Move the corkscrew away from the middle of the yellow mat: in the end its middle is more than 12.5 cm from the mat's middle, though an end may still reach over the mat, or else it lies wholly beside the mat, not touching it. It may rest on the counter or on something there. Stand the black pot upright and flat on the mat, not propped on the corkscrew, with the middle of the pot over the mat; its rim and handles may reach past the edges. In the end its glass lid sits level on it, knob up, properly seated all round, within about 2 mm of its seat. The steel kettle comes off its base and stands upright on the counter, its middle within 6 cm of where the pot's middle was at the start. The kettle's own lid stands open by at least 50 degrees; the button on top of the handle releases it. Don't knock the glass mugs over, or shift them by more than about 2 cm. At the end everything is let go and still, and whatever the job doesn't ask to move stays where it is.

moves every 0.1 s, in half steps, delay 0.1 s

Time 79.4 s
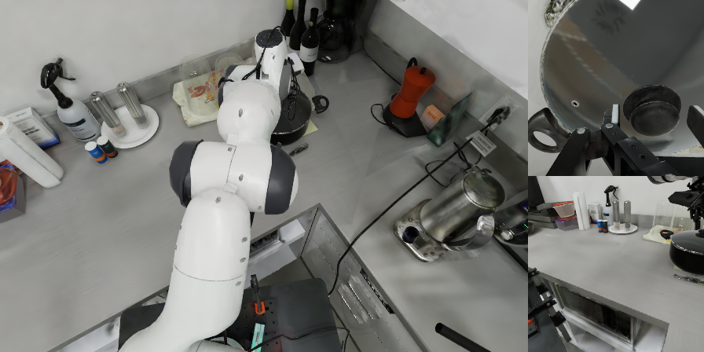C560 R511707446511596527407500537066e486613315

R499494503
R499494503
R499494503
R498496501
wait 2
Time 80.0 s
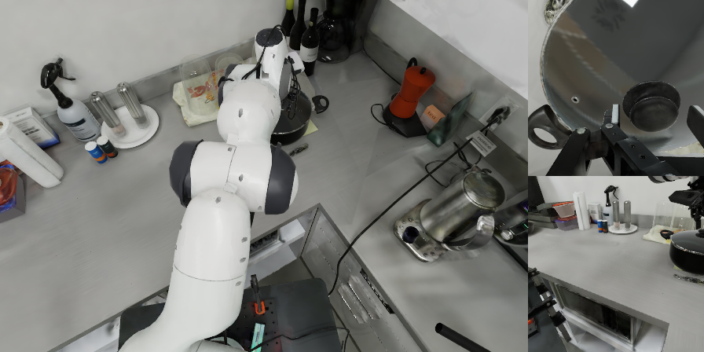C560 R512706447511595528407500537066e486613315

R495470489
R494436478
R503398456
R513370433
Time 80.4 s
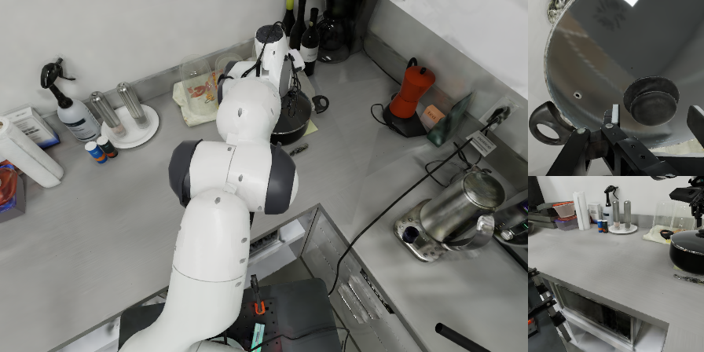C560 R512702447511595528407500538066e487611314

R542374404498508501460
R566388382498516501460
R576428379497520502460
R576460386497520502460
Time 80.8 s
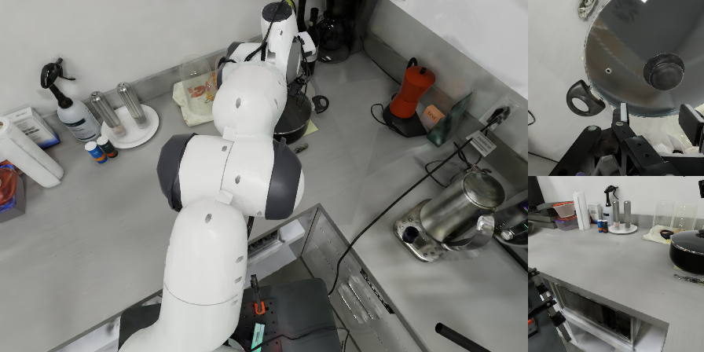C560 R519683440514595528409501542047e487598307

R569482397498520504460
R545494421499514503468
R544496431501514502478
R549494435504514502488
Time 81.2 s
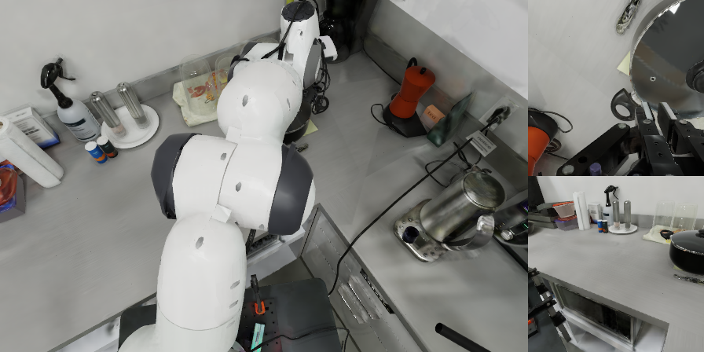C560 R531679427516596524413502550008e490590300

R561492435505516501500
R551490445507514500500
R556490445507514500500
R555488443507514500500
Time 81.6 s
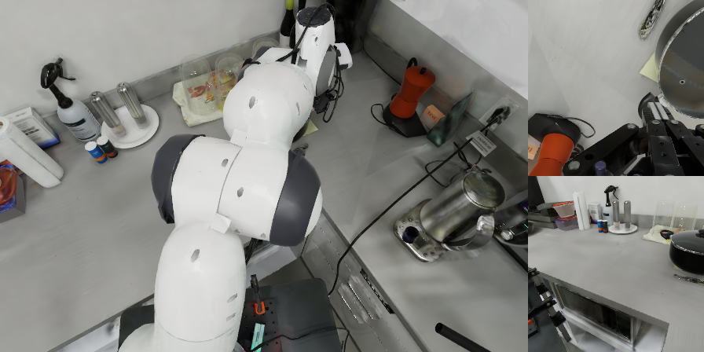C560 R541678419518596522417503556000e491586296

R561488439507516500500
R550490448507512500500
R552490447507514500500
R554490446507514500500
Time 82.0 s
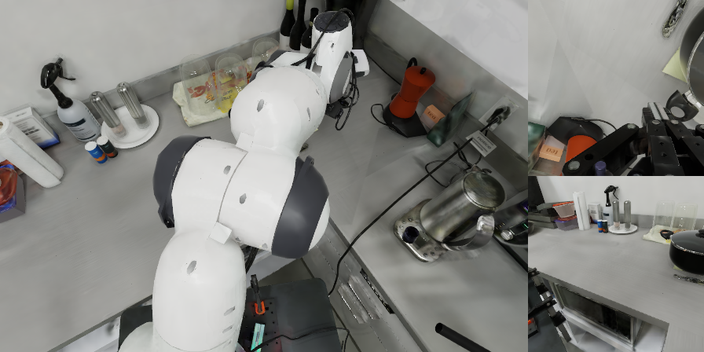C560 R551677412520596521421503561000e493584293

R563488443507516500500
R551490453509512499500
R554488451509512499500
R555488448509514499500
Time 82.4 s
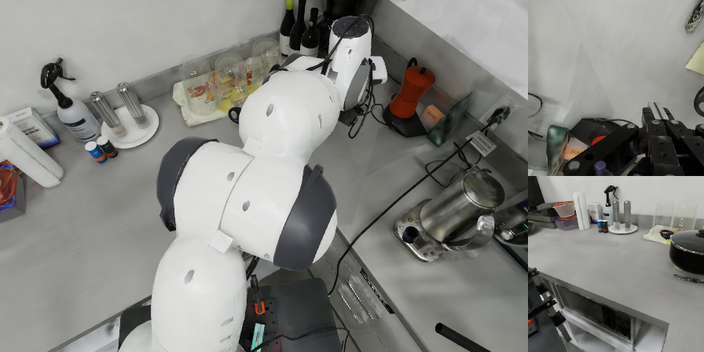C560 R561676404522596520426503567000e494582290

R562488444507514500500
R551490453507512500500
R554490453507512500500
R554490451507512500500
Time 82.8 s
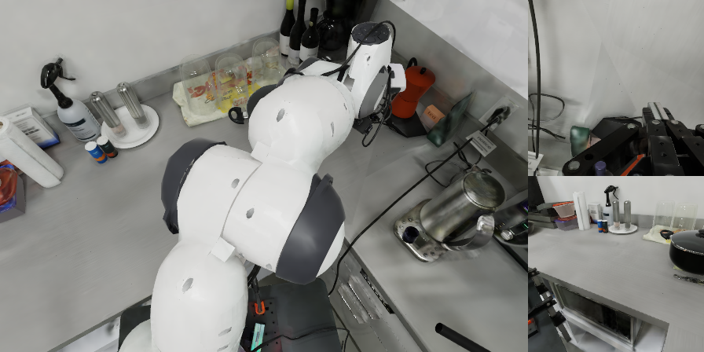C560 R571674397523596518431503572000e496581287

R563488445509514499500
R552490454509510499500
R554488453508510498500
R555488452506510499500
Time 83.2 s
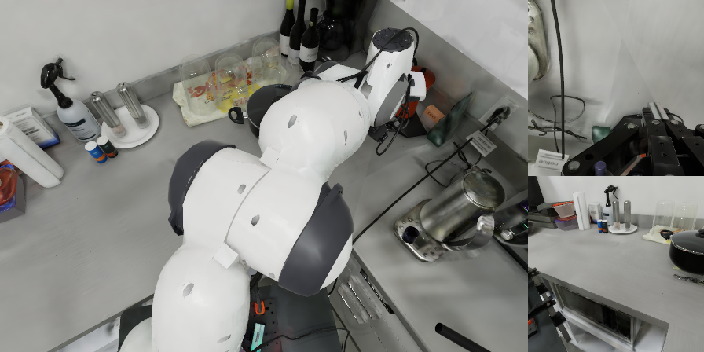C560 R581673390525595517436502577000e498580285

R564488447506512499500
R553490456506510499500
R556490454506510499500
R559488455506510499500
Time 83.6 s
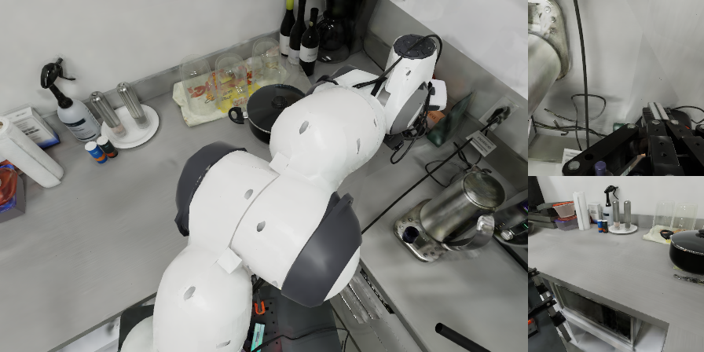C560 R590672382526595516442502581000e500580283

R566486451506512499500
R556486461506508499500
R560486461506508499500
R562486460506508499500
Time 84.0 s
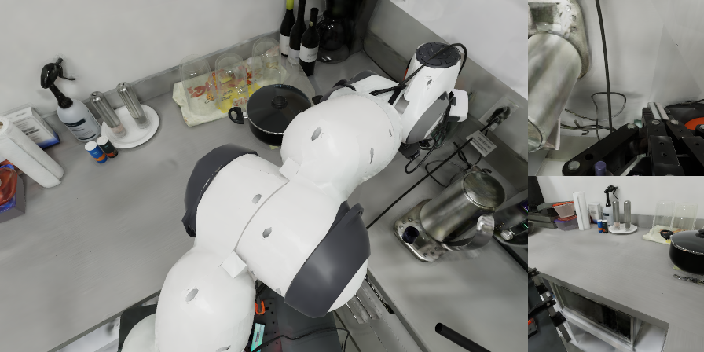C560 R600671375528595515448502585000e502579282

R572484456506510499500
R561488465503508498500
R564490463503508498500
R569492463502510499500
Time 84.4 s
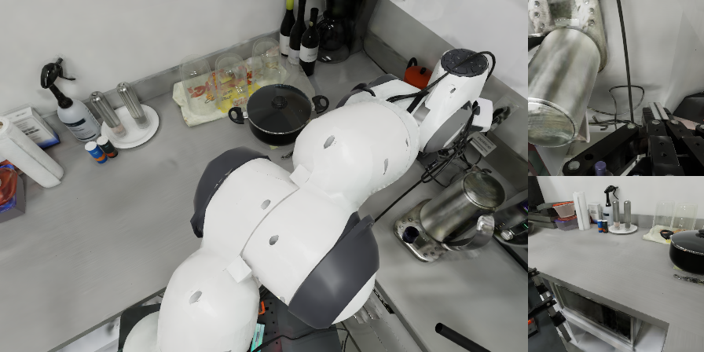C560 R609669367529595514454501589000e504580280

R574494460502512499500
R566496467502508499500
R562498471502508499500
R553500479503506501500
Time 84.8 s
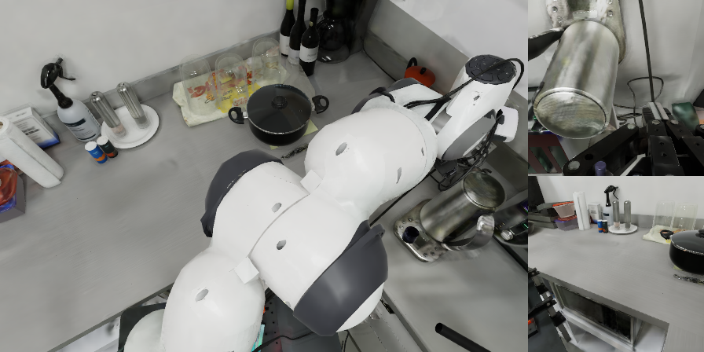C560 R618667360531594513460501592000e507580279

R548500483501504502500
R543502486500504500500
R538502489
R532502495502502499500
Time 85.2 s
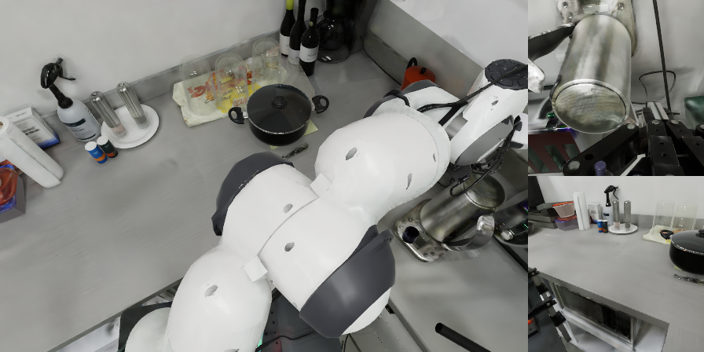C560 R624666356531594512464500593000e509582279

R527502495
R526502496
R525502494500500500500
R525502494
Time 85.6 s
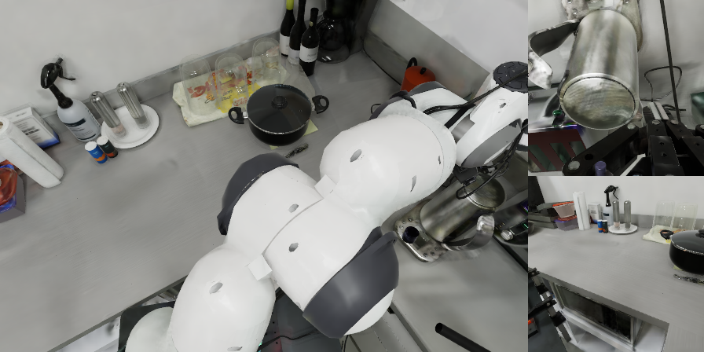C560 R627666354532594511466500594000e511583279

R520502497
R515504502
R512504504
R510504505
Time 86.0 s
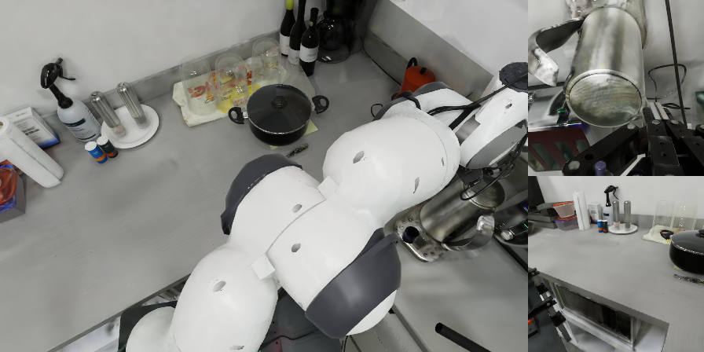C560 R629666353532594511467501594000e511583279

R509504506
R508504505
R507504503
R505504501
